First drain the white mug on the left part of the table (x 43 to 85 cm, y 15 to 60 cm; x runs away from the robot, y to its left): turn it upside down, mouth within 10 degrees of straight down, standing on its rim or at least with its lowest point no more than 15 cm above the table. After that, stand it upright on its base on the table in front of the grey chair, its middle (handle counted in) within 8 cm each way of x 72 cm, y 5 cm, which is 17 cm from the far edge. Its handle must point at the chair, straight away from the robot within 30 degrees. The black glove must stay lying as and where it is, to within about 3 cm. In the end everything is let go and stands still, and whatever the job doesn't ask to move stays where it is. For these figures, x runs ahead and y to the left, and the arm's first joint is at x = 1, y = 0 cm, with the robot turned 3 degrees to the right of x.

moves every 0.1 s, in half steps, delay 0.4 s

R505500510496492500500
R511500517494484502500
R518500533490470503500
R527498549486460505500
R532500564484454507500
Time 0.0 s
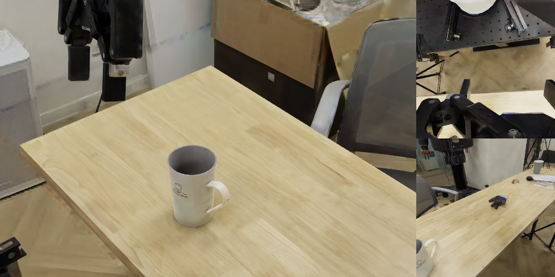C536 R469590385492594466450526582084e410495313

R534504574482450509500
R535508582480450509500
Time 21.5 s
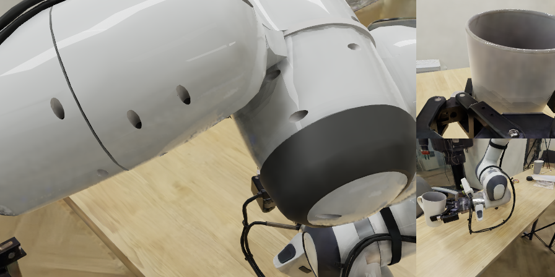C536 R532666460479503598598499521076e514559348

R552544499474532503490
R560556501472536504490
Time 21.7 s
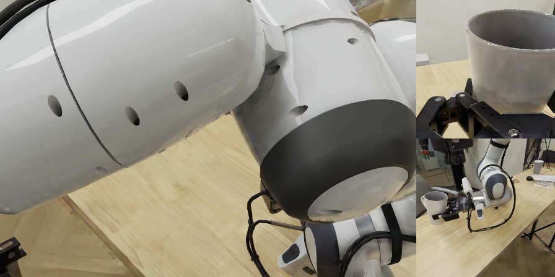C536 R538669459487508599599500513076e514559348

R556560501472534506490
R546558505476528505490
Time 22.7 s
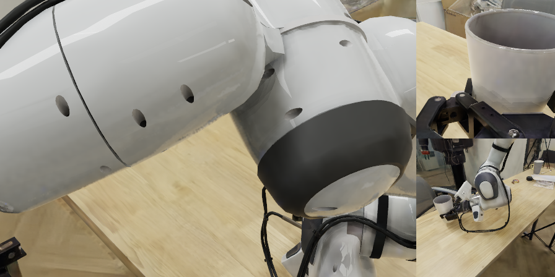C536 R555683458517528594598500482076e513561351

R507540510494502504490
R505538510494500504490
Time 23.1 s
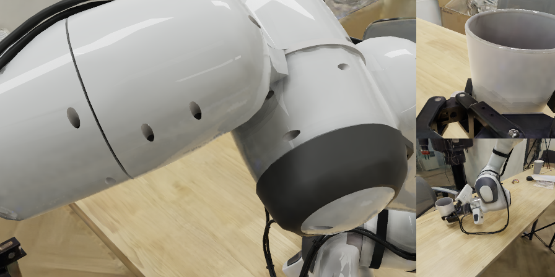C536 R556687458519528594598500480076e513566352

R500524508494500504490
R498522506494500504490
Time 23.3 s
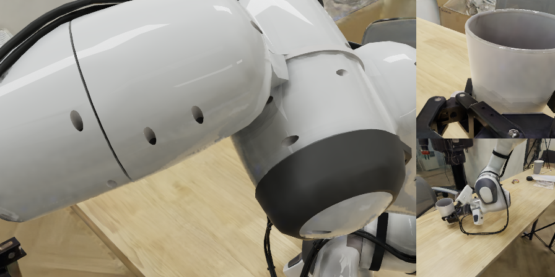C536 R557688458520528594598500479076e513567352

R498520506494500504490
R498516506496500504490
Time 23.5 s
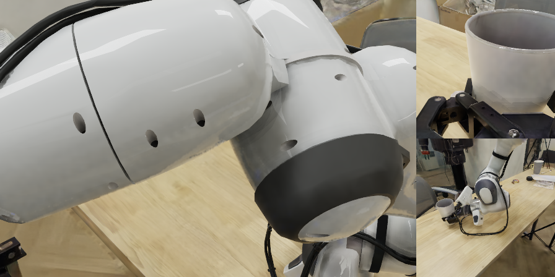C536 R557689458520528594598500479076e513568352

R498512506
R498510502
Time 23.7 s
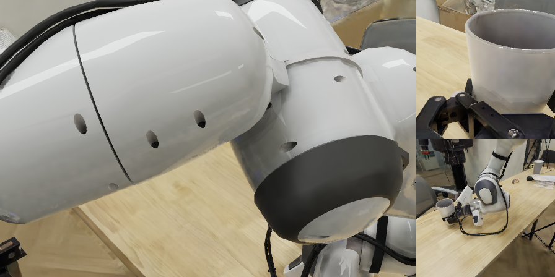C536 R557690458520529594598500479076e513568352

R498508500
R498508498
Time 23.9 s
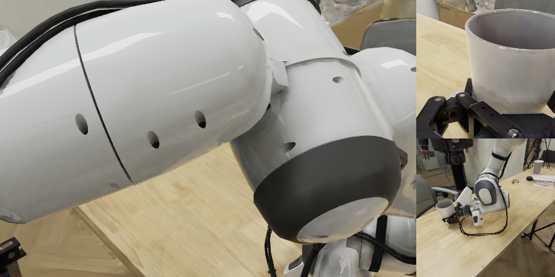C536 R557691459520530593598499479076e513568353

R496508498
R496508498
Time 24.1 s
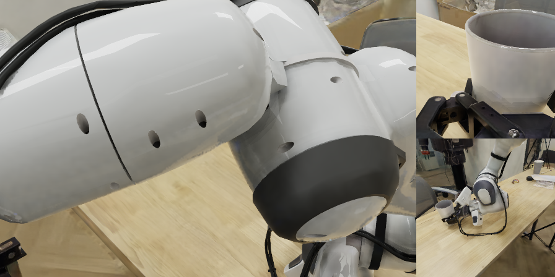C536 R557691459520530593598500479076e513569353

R496508498
R496508498
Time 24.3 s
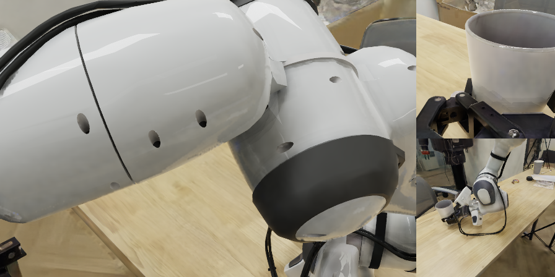C536 R558691459520530593598501479076e513569354

R496506496498498500514
R496506496498498500508
R495504490498498500508
R495502486
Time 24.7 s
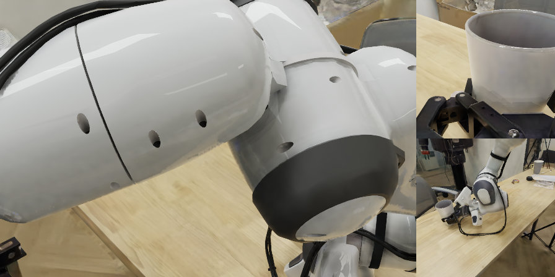C536 R558691459520530593598501479076e513569354

R495492476
R496484462
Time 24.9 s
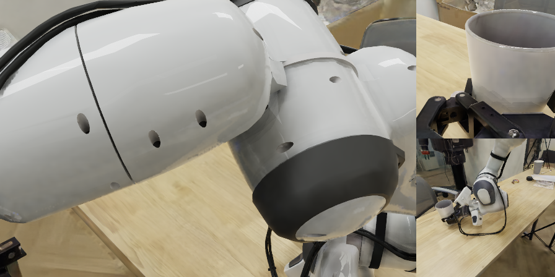C536 R557691459520531593598501479079e513569354

R491472440
R486460423
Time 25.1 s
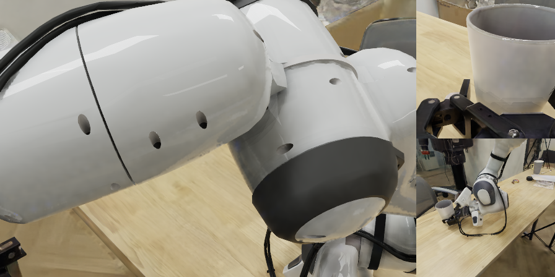C536 R557693459520532593598501479084e513569354

R481430411
R477404407504498496500
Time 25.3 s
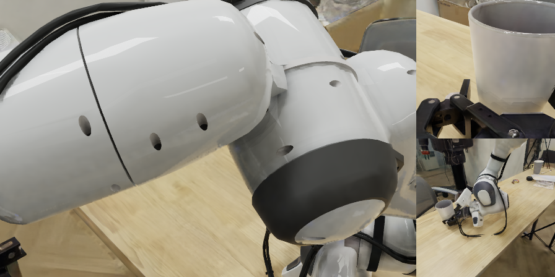C536 R557693458520532593598501479084e513569353

R473378417504496494500
R470364430504494494500
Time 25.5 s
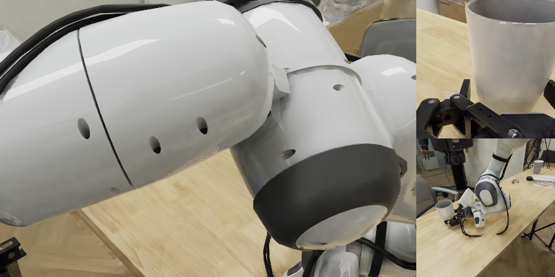C536 R557694454520533592598502478084e514568351

R469386452504494494500
R470416470502494494500
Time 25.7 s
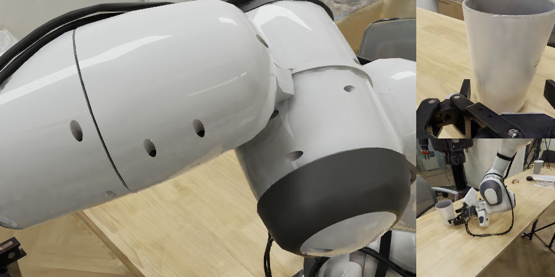C536 R557691448520533592597503477084e515565347

R471444480502494496500
R473462488504496498500
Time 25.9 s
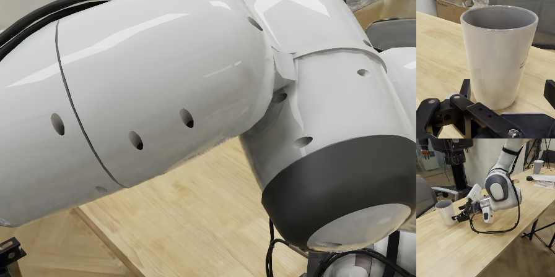C536 R557685443521533592597503477084e515558343

R479470487
R483472489
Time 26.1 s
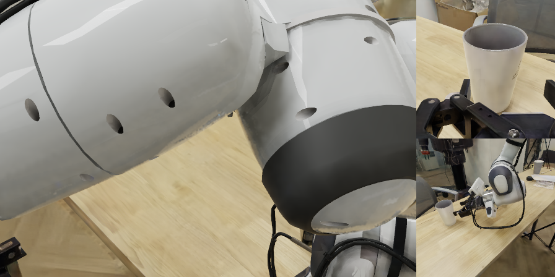C536 R557680441521533592597502478084e514554341

R487474489
R491480490
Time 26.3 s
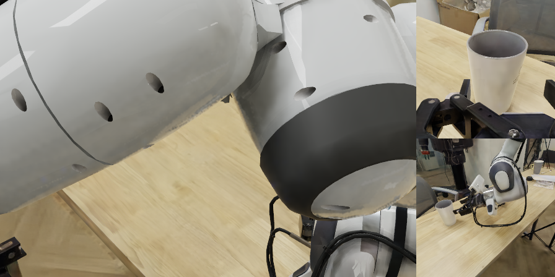C536 R556678441520533592598502478084e514551341

R496486492
R498494498
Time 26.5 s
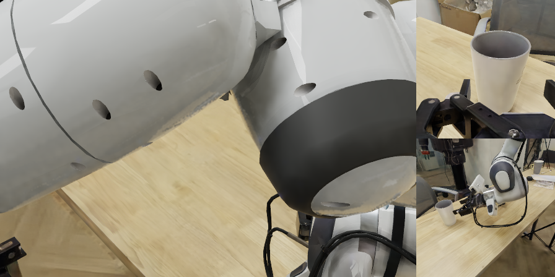C536 R554677441519533593598502479084e513550341

hold
R500504504
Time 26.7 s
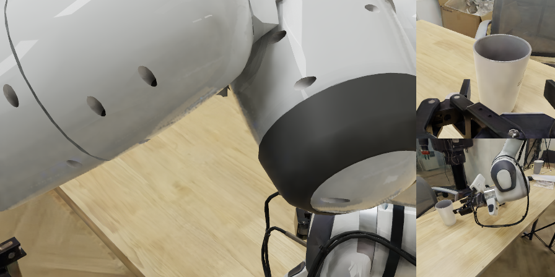C536 R553675440519531593598502479084e513548340

R500506504
R500506504
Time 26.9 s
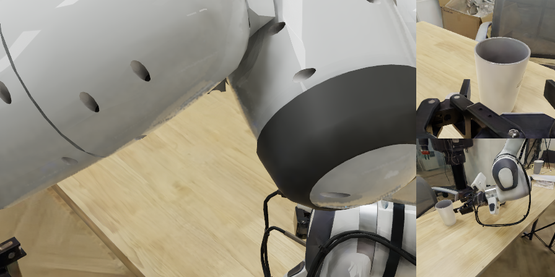C536 R553674439519531593598502479084e513547339

R502506504
R502506504
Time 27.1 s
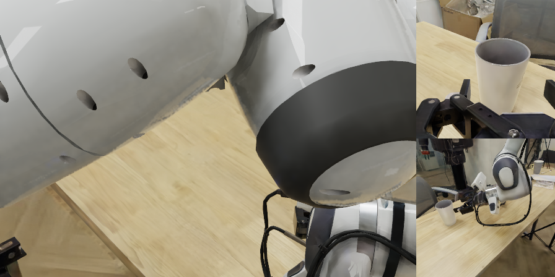C536 R553674439519531593598501479084e513547339

R502506504
R502506504
R502506504
R502506502
R502504502
R504502502
R504502502
hold
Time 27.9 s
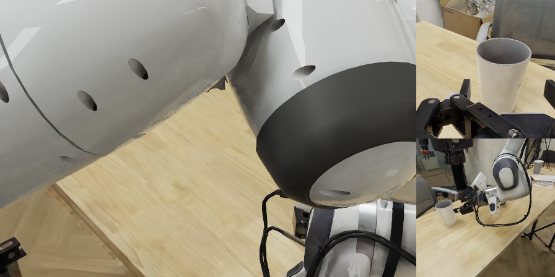C536 R553674439519531593598501480084e513547339

hold
hold
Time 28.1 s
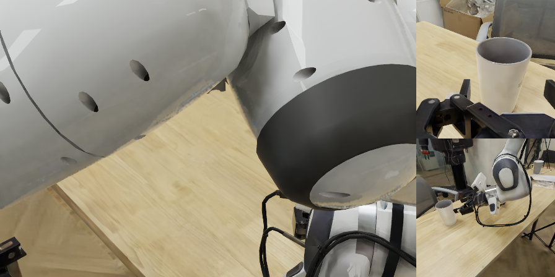C536 R553674439519531593598501479084e513547339

hold
hold
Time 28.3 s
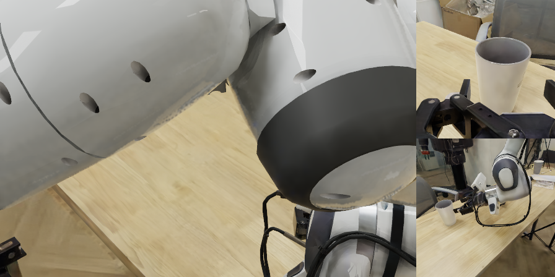C536 R553674439519531593598501479084e513548339

hold
hold
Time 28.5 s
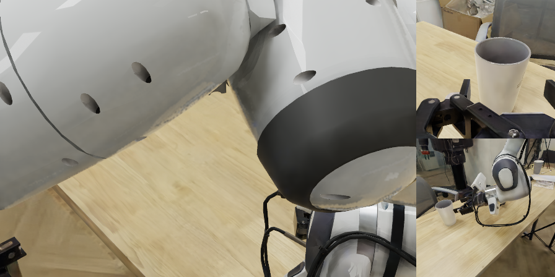C536 R553674439519531593598501479084e513548339

hold
hold
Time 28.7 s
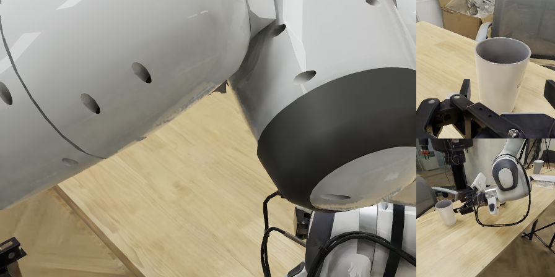C536 R553674439519531593598501479084e513548339

hold
hold
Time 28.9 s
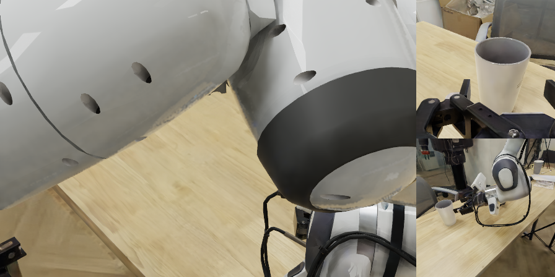C536 R553674439519531593598501479084e513548339

hold
hold
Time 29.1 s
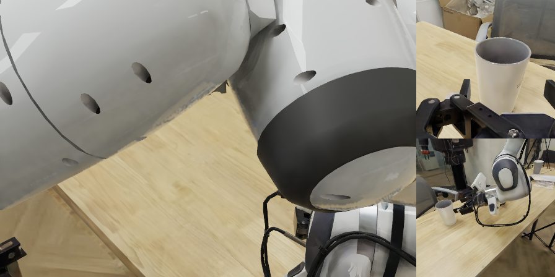C536 R553674439519531593598501479084e513548339

hold
hold
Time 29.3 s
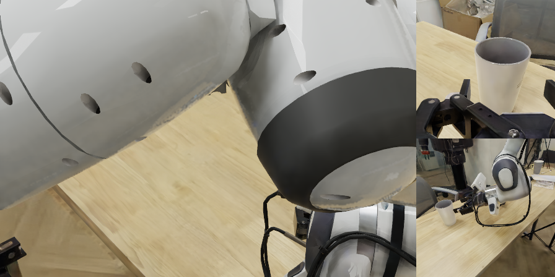C536 R553674439519531593598501479084e513548339

done
